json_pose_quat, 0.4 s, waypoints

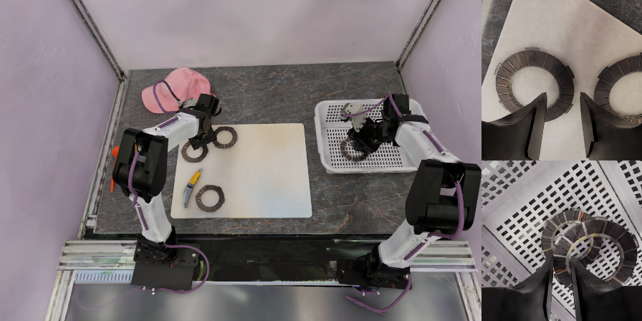R 387 -267 77, 36 42 -83, 85 -51 11, 19. L 384 257 32, 38 30 -87, 58 -82 -3, 36. Camera -133 5 945, 44 10 -89, 11 -99 -6
{"right": {"position": [0.387, -0.267, 0.077], "rotation": [0.094, -0.825, -0.485, -0.274], "gripper": 0.019}, "left": {"position": [0.384, 0.257, 0.032], "rotation": [0.091, -0.924, -0.290, -0.234], "gripper": 0.036}}

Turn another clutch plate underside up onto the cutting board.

{"right": {"position": [0.390, -0.243, 0.200], "rotation": [0.100, -0.813, -0.380, -0.429], "gripper": 0.000}, "left": {"position": [0.398, 0.191, 0.124], "rotation": [-0.166, -0.877, -0.333, -0.304], "gripper": 0.048}}
